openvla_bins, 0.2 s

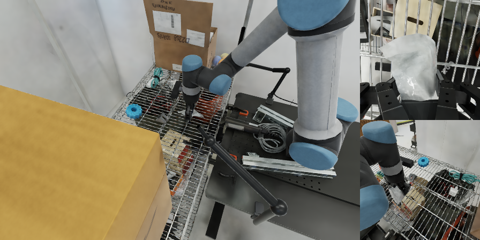R 52 -27 955, 3 65 76, 25 -74 63, 38. Camera 770, -1 -64 -77

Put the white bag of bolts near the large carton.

128 128 129 128 128 128 0
